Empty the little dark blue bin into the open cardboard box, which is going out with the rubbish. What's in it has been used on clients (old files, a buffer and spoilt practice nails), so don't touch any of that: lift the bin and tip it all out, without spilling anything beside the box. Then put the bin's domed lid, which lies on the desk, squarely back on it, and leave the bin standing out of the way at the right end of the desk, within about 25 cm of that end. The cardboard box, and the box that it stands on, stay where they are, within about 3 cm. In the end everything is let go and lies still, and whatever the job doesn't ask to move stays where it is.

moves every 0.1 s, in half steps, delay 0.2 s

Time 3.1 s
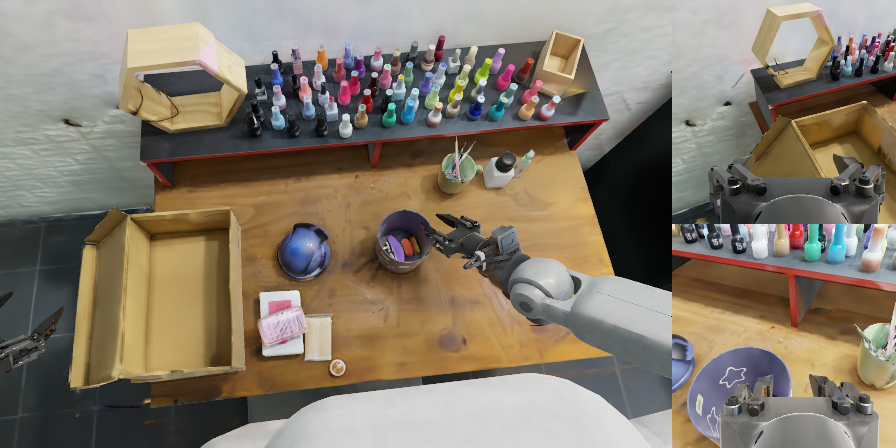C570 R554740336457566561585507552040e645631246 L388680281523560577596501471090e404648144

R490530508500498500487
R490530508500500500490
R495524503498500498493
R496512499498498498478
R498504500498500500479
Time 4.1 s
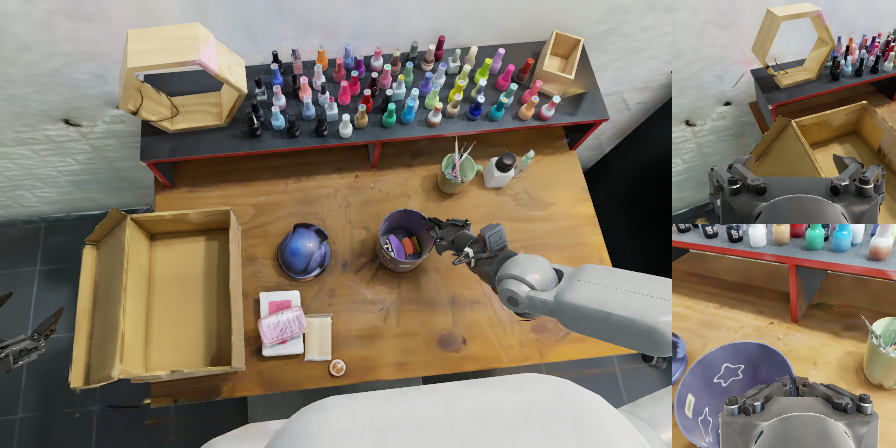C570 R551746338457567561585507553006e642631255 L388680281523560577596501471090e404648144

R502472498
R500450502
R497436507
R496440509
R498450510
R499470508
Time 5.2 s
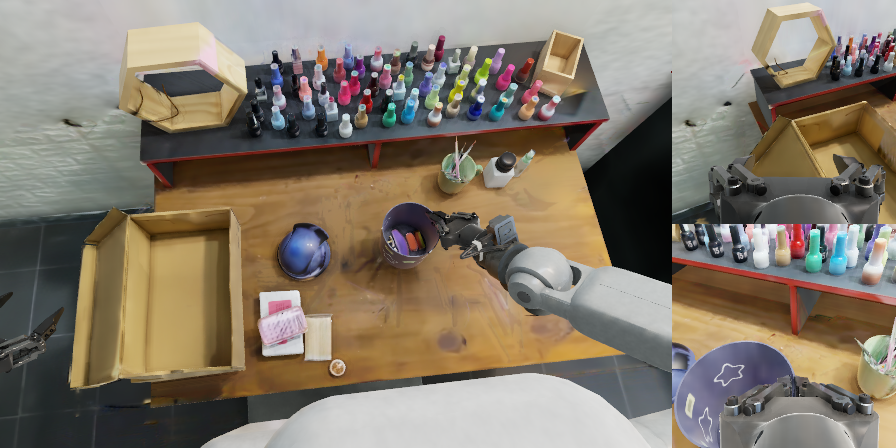C570 R552734338457567560585507553006e645631245 L388680281523560577596501471090e404648144

R500496502
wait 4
R493494507502496498495e499500508
R469482523510486492495e493498529
R435466543521474486495e482498562
R392448557532462482495e469500592
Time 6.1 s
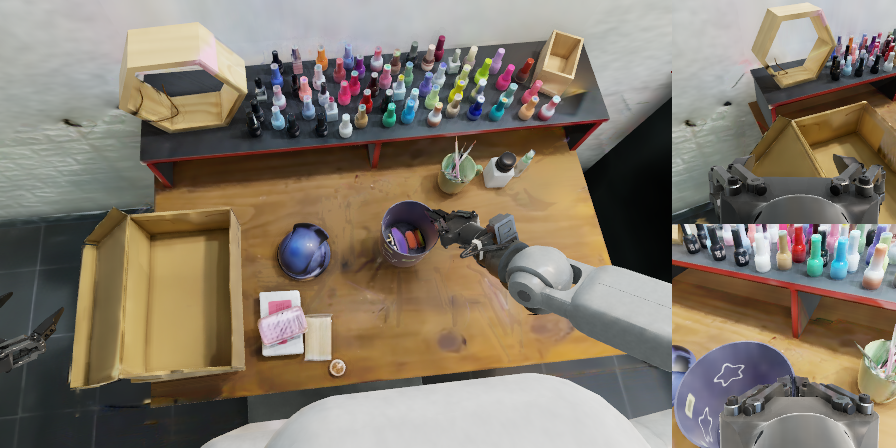C570 R550732340456566561583503556006e644631249 L388680281523560577596501471090e404648144

R348432561541452479495e454506616
R301412554550444483495e437516629
R261394537555442488495e420526636
R234378507558444497495e404538635
R220356476558446507495e391548624
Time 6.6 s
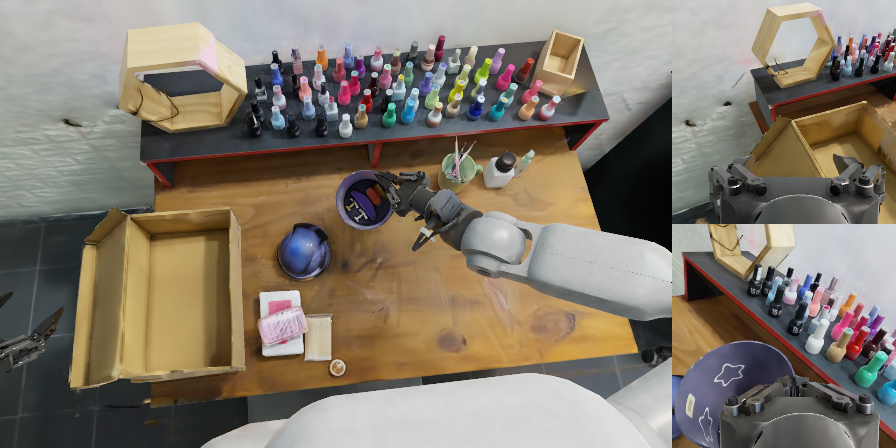C570 R518715354443552564556468576006e635632269 L388680281523560577596501471090e404648144

R229346445554452514495e384556609
R254338425551460522495e383560590
R290342414544466527495e389560571
R337358415534474525495e403552551
R387390432523484521495e425540533
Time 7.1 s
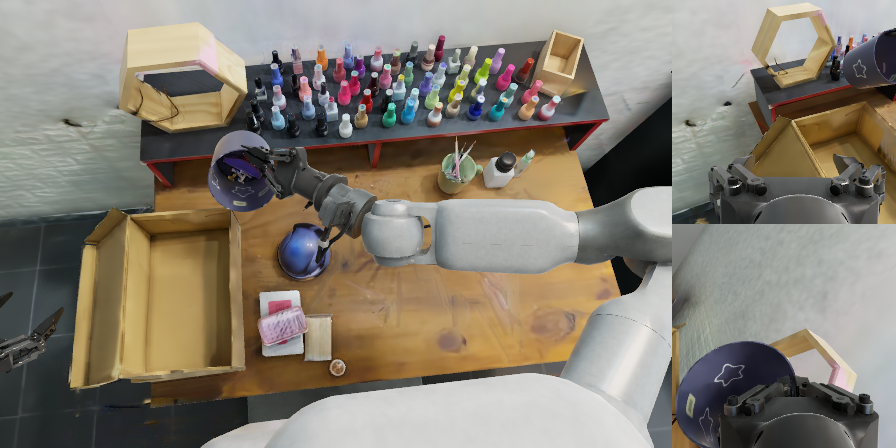C570 R451673344415511551531431566006e609644295 L388680281523560577596501471090e404648144

R433430457514490515495e450526519
R471474482505496507495e478514508
R492498499
hold
hold
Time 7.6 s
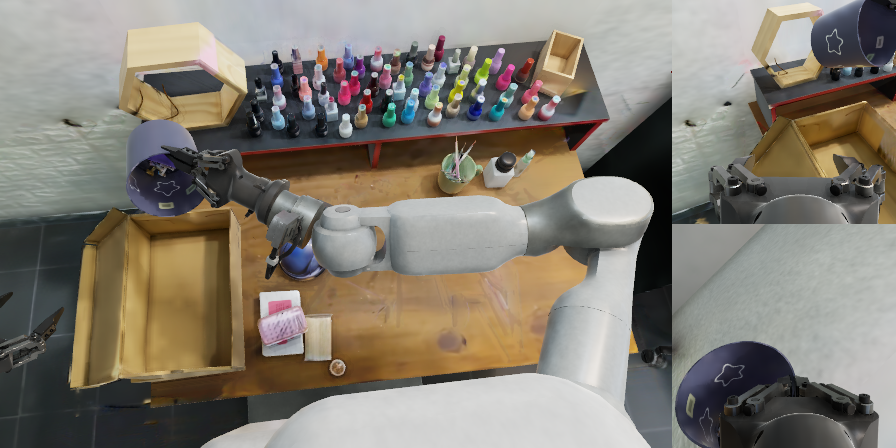C570 R436657335410496544533427560005e597651301 L388680281523560577596501471090e404648144

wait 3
R498500498e500500500
R497504493505498497495e500500500
R494508489509496496495e498502500
R491516484514496492495e496506499
R486522477516494489495e494508501
R483526470521494488495e492510500
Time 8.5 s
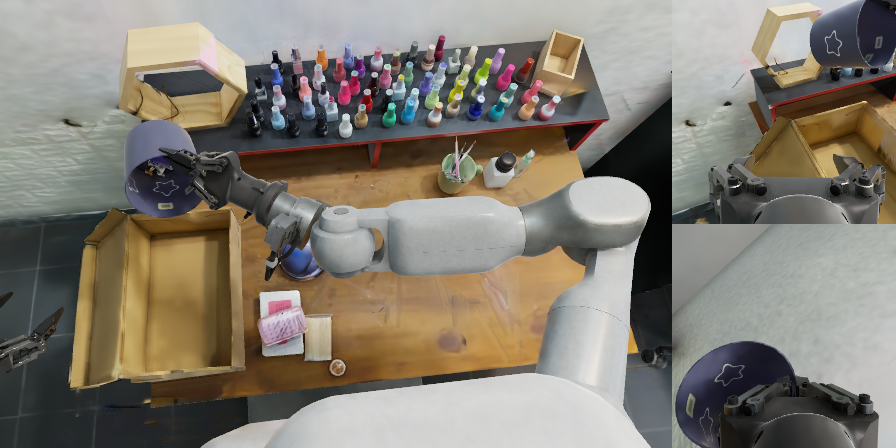C570 R435658334410496543530422556005e596651301 L388680281523560577596501471090e404648144

R484528468523494488495e490512500
R480536464525492486495e490514500
R478540463530492483495e488514500
R481542462532492484495e488514500
R481544460534492484495e488516500
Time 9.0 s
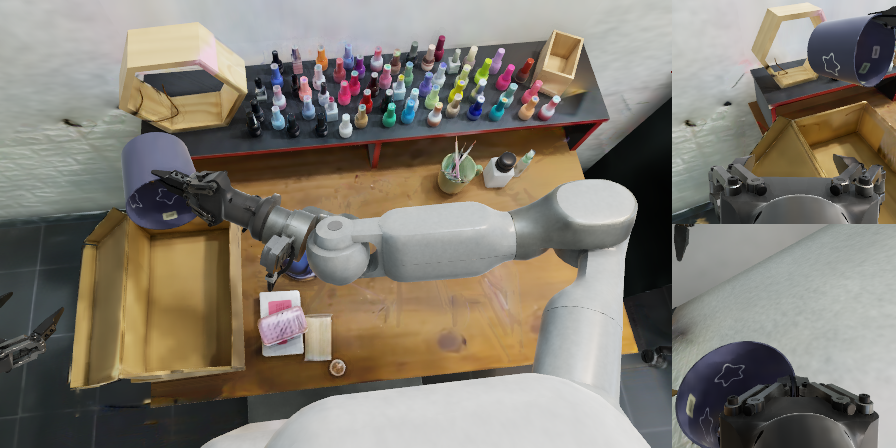C570 R431664326407497537517409537005e594654301 L388680281523560577596501471090e404648144

R481548460536492482495e486518499
R481548460536492482495e486518499
R483546460538494483495e486518499
R485546463540494483495e484520499
R485544461539494485495e484520499
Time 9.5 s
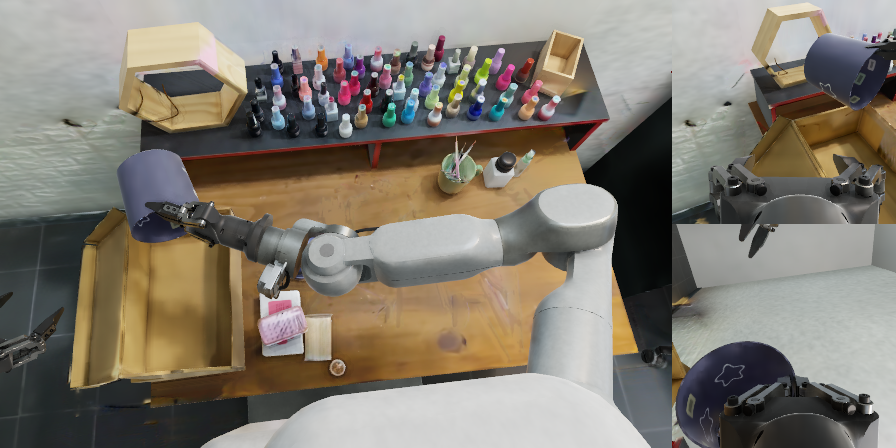C570 R426674317405500530501400504005e590658301 L388680281523560577596501471090e404648144

R486542465539496487495e484520499
R487538463539496489495e482520499
R489534463538496491495e484520497
R488530465538498491495e484520497
R490526468536498492495e484518497
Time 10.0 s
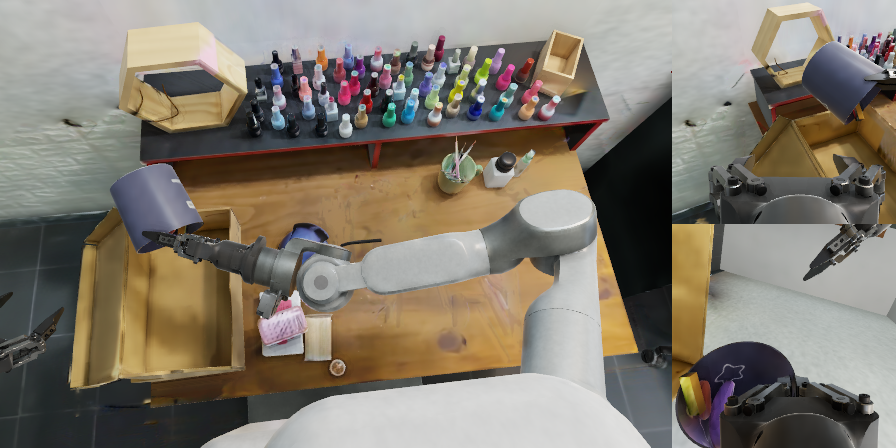C570 R423682309403499526491406466005e587663301 L388680281523560577596501471090e404648144

R490520466535498496495e484518497
R492516468533498496495e487518495
R492516466529498497495e487516495
R493508470527498499495e489514496
R495510471524498500495e489512496
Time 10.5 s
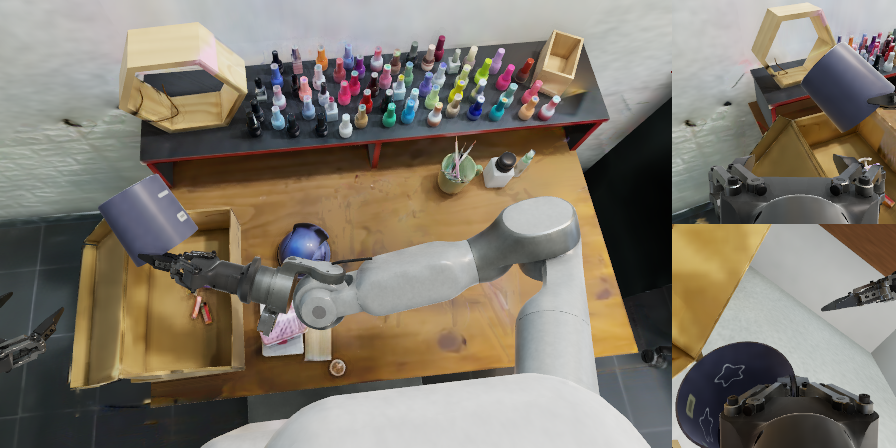C570 R421684301403495524489423438005e584667300 L388680281523560577596501471090e404648144

R497506475522500502495e491512496
R496506477518500499495e492510499
R497504481512498500495e494508499
R499502486508498501495e496504499
R500504492506500501495e496504499
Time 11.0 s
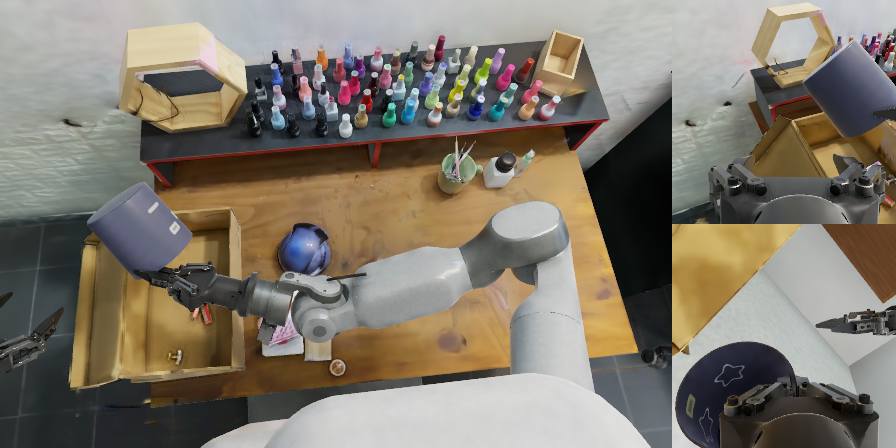C570 R420684296403490521490436424005e581670299 L388680281523560577596501471090e404648144

R499502496e498502500
hold
hold
hold
hold
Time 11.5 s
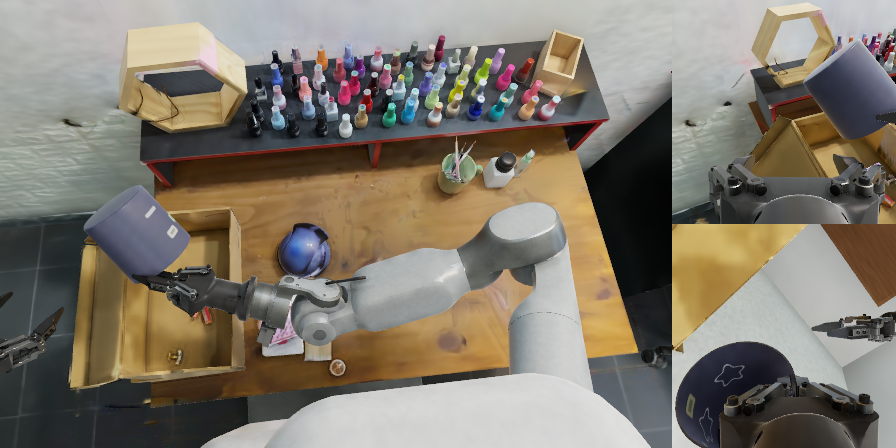C570 R420685295403488521491438422005e581670299 L388680281523560577596501471090e404648144

R503502505498502500495e502498500
R508500522494506497495e508494501
R514496545489510496495e516486503
R525490574483516495495e526480503
R536488592479520494495e534474502
R546484602475524493495e540468501
R555484608473526493495e545462500
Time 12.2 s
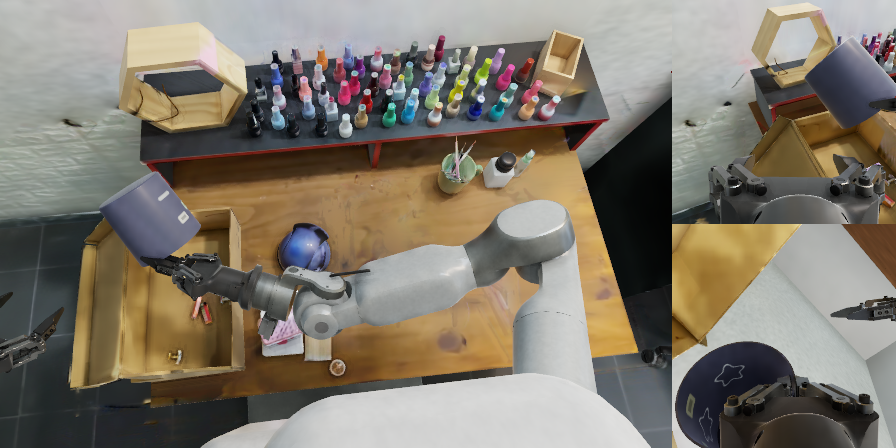C570 R424685307405496532480429433005e585667300 L388680281523560577596501471090e404648144

R564480606469526492495e549458499
R573482599465526491495e554456496
R579476588465524493495e556454492
R582476574462522495495e557452488
R583474558462522495495e558452484
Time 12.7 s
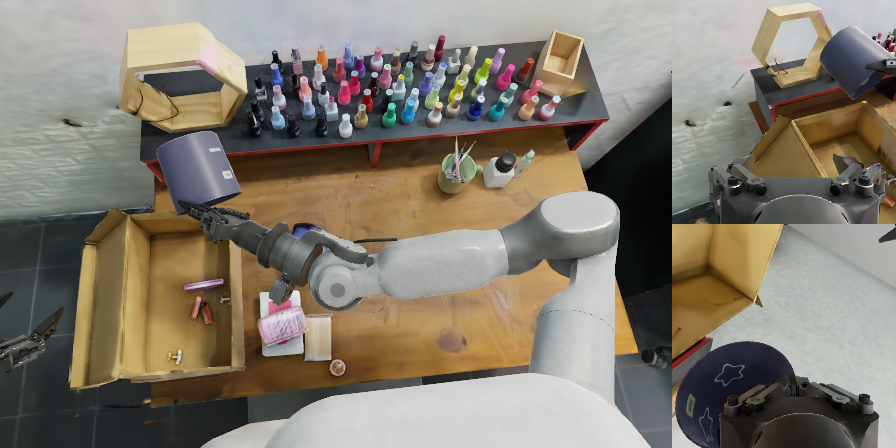C570 R440685330415517550462414465005e596658299 L388680281523560577596501471090e404648144

R580470537462520495495e556454482
R574468516462514497495e555454478
R571466501464512497495e555456476
R567466488466510498495e552458473
R558464472467506500495e548462470
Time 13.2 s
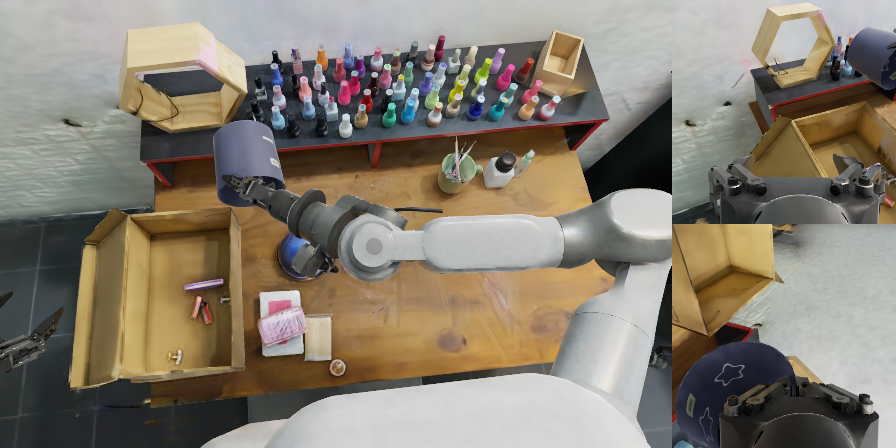C570 R457683336424539551455411501005e608648295 L388680281523560577596501471090e404648144

R551464465472504499495e546466470
R546466460474502499495e540468471
R537466456478500500495e536472472
R532470459482498501495e531478473
R525474464486498501495e524482478
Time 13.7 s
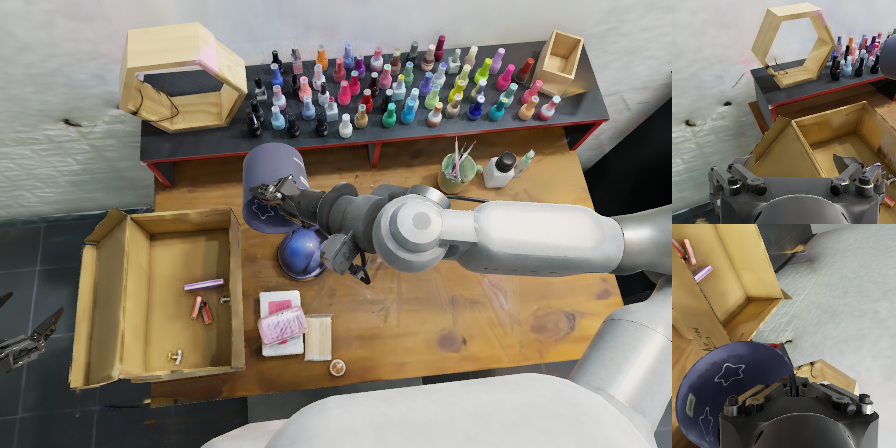C570 R471677325426556539454417531005e618640289 L388680281523560577596501471090e404648144

R521482475490500500495e519488483
R513488486e510492490
R505492497e505496495
R502494500
R502496500
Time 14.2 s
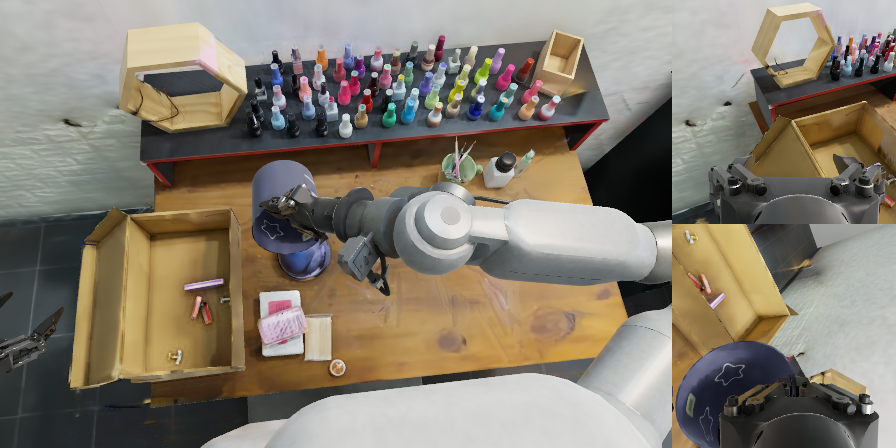C570 R474674318426558533453420537005e623637285 L388680281523560577596501471090e404648144

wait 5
R507510505496502499495e503502496
R523538519482506499495e513506486
R548578535464514497495e524512472
R578614553449526499495e534516458
R605638558438534503495e543516445
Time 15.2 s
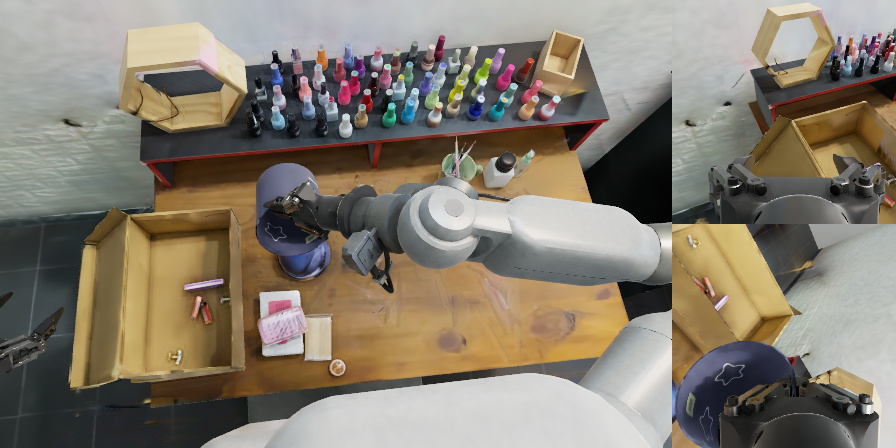C570 R478680320427562529455425548005e625638282 L388680281523560577596501471090e404648144

R631652559432542506495e549516432
R655660562429550509495e549512426
R674658557430558513495e547506421
R697652555434564514495e544498417
R712642550444568516495e540492418
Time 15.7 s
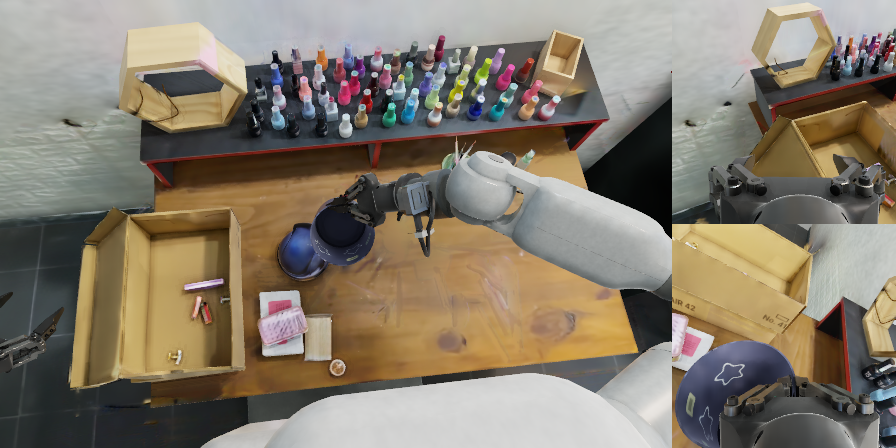C570 R508713332428568514486465593005e635640267 L388680281523560577596501471090e404648144

R720628541455568514495e535488423
R719614527464564509495e527484430
R698590519475556505495e521482443
R661566508482542501495e514484458
R602542499490524500495e509490475
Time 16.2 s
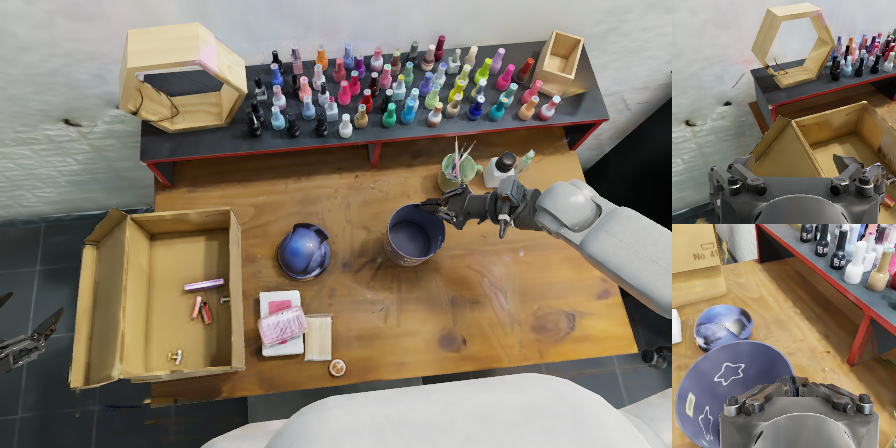C570 R555739342430565529541503591005e643638251 L388680281523560577596501471090e404648144

R543518498496510499495e504496489
R511510494
R500502498
hold
hold
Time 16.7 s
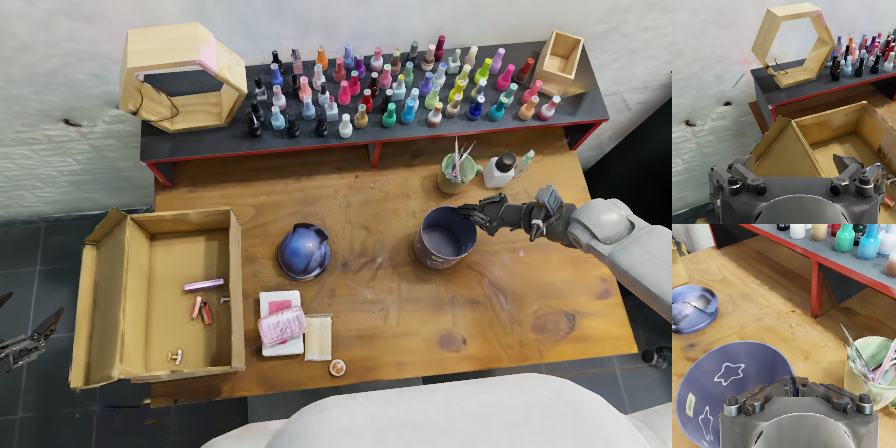C570 R568744342434567534550506586005e644637247 L388680281523560577596501471090e404648144

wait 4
R500508500
R500514500
R500512500500500502529
R498508498500500502529
R498506498498500500524
R498504498498500500507
hold
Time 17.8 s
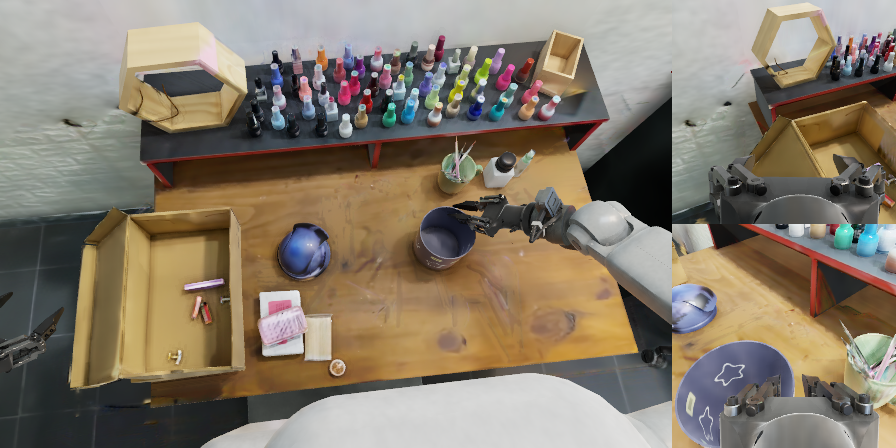C570 R569746342434567534551507586032e644637247 L388680281523560577596501471090e404648144

hold
hold
hold
R509456494500500500511
R518410489500500500511
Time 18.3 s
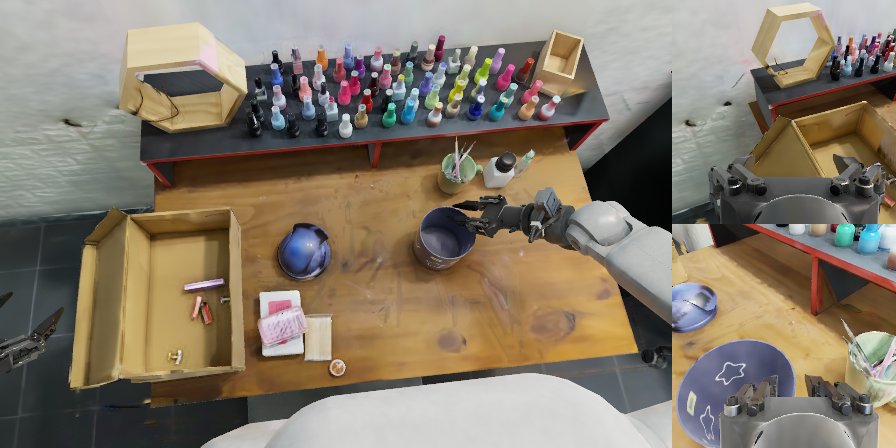C570 R568746342434567534551507586033e645636245 L388680281523560577596501471090e404648144

R500398465504500499525
R475416436504502499520
R456432410502500500513
R458432411
R457432413
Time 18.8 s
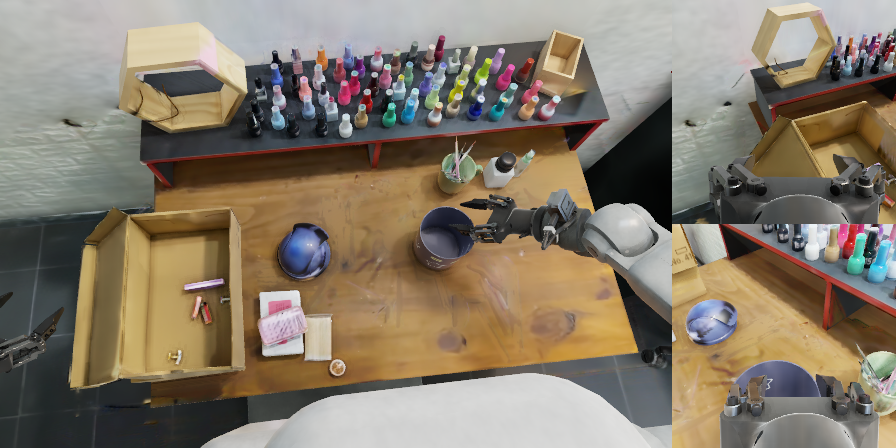C570 R564728329434567533550507586061e647629231 L388680281523560577596501471090e404648144

R457432413
R457432413
R459432413
R477458449
R495482483
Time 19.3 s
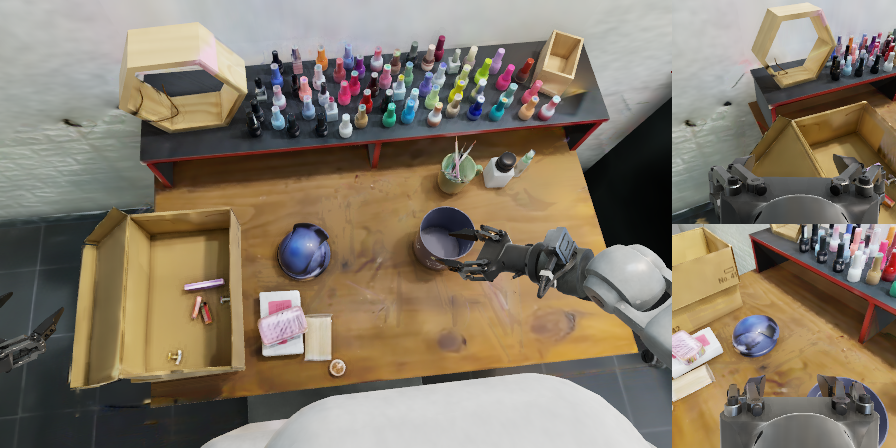C570 R552712307433567533550507586061e646621213 L388680281523560577596501471090e404648144

R506498501
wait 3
L502500502e498500502
L508502512500504500500e488498510
L520504526500510500500e472498521
L529504538500516500500e457496533
